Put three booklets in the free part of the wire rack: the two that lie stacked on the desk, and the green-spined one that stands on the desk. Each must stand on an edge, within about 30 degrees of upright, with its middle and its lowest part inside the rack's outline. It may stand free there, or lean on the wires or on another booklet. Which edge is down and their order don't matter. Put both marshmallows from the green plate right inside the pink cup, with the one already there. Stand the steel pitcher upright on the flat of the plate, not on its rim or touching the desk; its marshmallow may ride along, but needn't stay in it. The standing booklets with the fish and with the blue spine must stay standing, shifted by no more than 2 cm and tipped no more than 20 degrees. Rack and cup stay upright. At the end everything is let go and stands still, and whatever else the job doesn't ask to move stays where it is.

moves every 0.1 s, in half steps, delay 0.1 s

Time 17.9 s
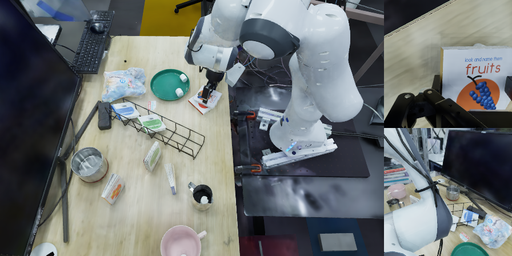C560 R520741427488597480455477414082e545584371

R497498468520500481500
R497498470523500478500
R499500475526500478500
R499500477530500476500
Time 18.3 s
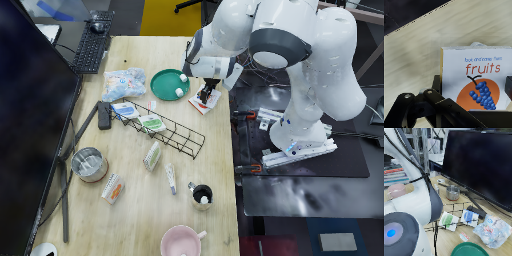C560 R519739427495600494454492412082e547584364

R502498483536500473500
R505496491540500471500
R507496501544502470500
R506494508547502470500
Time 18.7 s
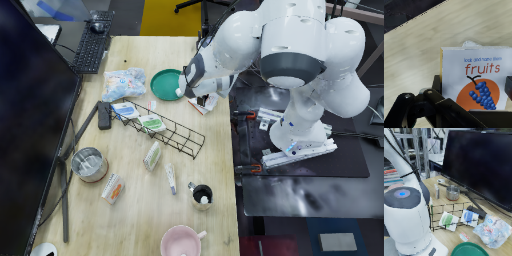C560 R518737424505599510454511412082e549586351

R503494514550502469500
R502494515551502471500
R501494514551504471500
R503496511544506473500
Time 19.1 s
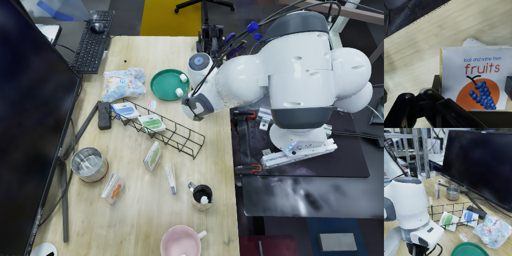C560 R517734423515594531458534416082e551595332

R506498508539506476500
R507502507530506479500
R509506508521508484500
R510508509512508487500
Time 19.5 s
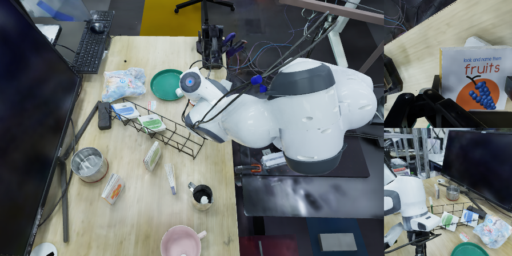C560 R516733422521586547461551423082e556607316

R512510511507510490500
R512510511504510490500
R512512511502510491500
R512512511502508491500
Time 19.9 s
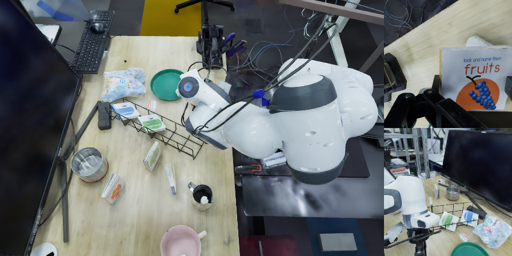C560 R516732422522584549462554425082e558610313

R512512511502508491500
R512512511502506491500
R512512511502506491500
R512512511501506493500
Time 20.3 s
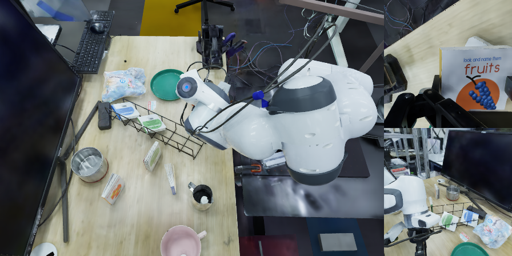C560 R516732422523584549462555426082e558611313

R512512511501506493500
R512512511501506493500
R512512511501506493500
R504510498500504494460
R494508486497502494460
R498494479497502494460
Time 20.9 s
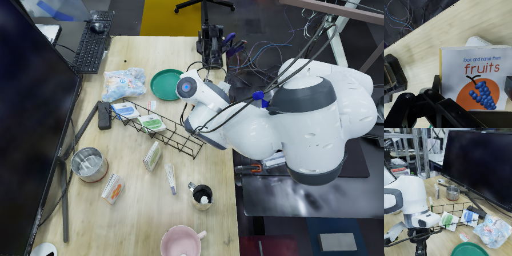C560 R516732422523584550462555426079e558611312

R503488470497502494460
R500500500500500500460
R500500500500500500463
R503510503499500499469
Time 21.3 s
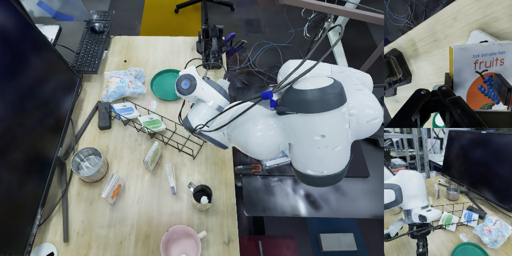C560 R514728422522584550462555426057e561610311

R504512501499502499471
R504512501499500499471e492502503
R501510499500500500472e493504502
R500510500e494504500
R500510500e493504502
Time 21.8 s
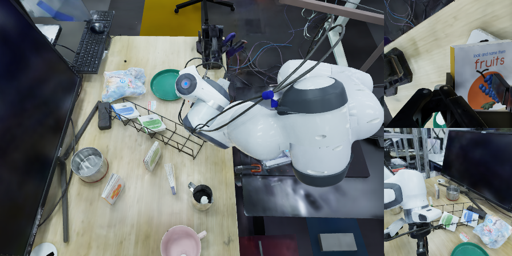C560 R514727422521584551461555426054e561610311

R501512499
R501512499
R501512499
R501512499
R501514499
R501514499
R501514499
R501514499
R501514499
R501514499
R501514499
R501514499
R501514499
R498504490497504494490
R493494480495508490490
R495490473487506493490
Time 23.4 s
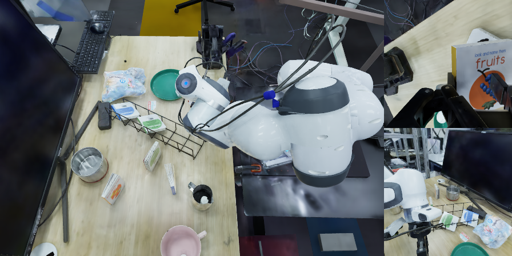C560 R514726422521584550461555426049e562609311

R499490469482506499479
R504498471471504508485
R509504473459502512491
R513512480454502515494
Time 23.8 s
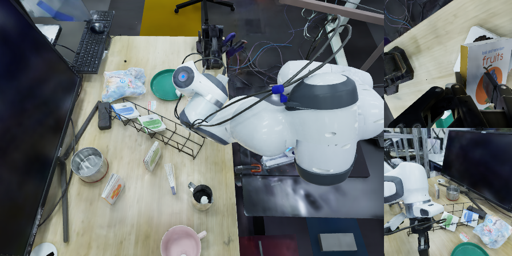C560 R512722421521586546460551424031e563606313

R518518486454502515500
R517522491460502515500
R512522492467500513500
R510520492472498510500
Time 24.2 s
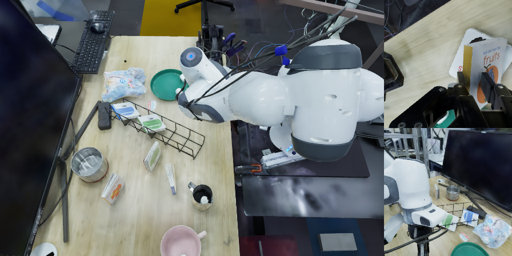C560 R514722422516593532456536418027e561597322

R507518487480498507500
R505518483485498505500
R503516481489498503500
R502516480490498502500
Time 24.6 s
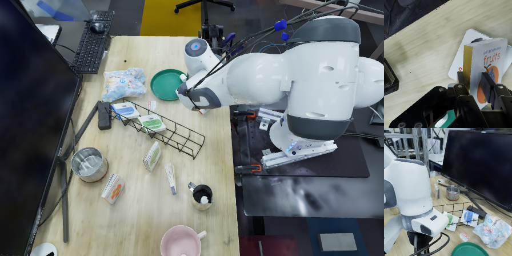C560 R514723424513596526455530416027e559591328

R502516480490498502500
R502516480490498502500
R502516480492498500500
R502514480492498500500
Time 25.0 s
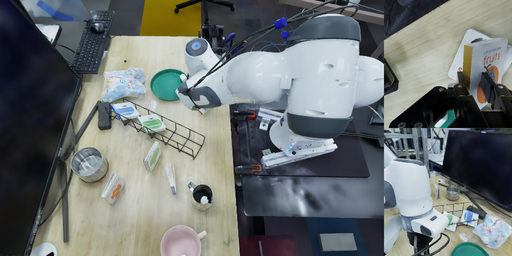C560 R514723424513596526455529415027e559591329

R502514480492498500500
R502514480492498500500
R502514480492498500500
R502514480492498500500
R502514480492498500500
R502514480492500500500
R502514486493500499473
R501514490496500496473
R493502469485500502473
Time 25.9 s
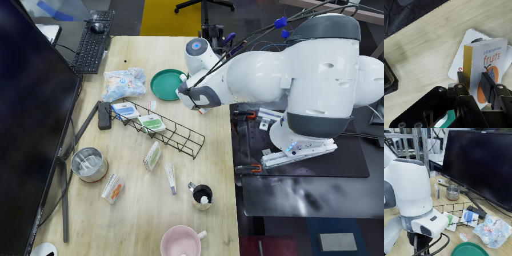C560 R514723424513596526455529415027e559591329

R485490445473500508490
R479486437464500516490
R476486432457500520474
R485484457463500517478
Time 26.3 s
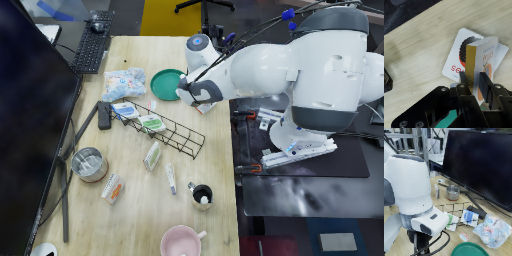C560 R513721421509598520454522414021e562588332

R494482483469500513481
R493458475478500509483
R487434458485498505484
R478438429489496503484
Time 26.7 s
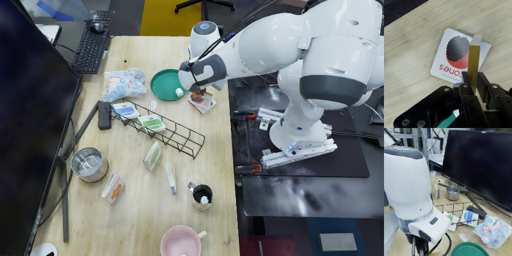C560 R512717418503600506452507413016e567581339

R475450409
R482466416e562526424
R484470420504502498490
R482470422
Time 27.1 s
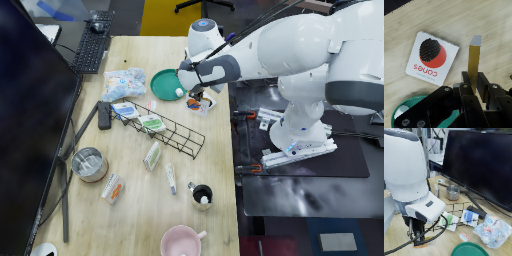C560 R508711405501600500454501411016e576580334

R481470429501504501490
R478468423
R478470423
R477470425500504503490
